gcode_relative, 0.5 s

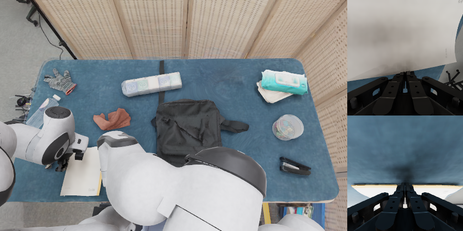R 211 321 21, -3 74 -67, -100 -3 1, 1. L 209 486 37, -44 29 -85, -90 -18 40, 2. Camera 157 8 853, 36 4 -93, 7 -100 -1

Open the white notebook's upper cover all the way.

T1 G91 G1 X0.0 Y0.0 Z0.0 A0.0 B0.0 C0.0 S0.0
T2 G91 G1 X0.1 Y1.9 Z16.0 A-22.3 B-0.5 C0.2 S1.5
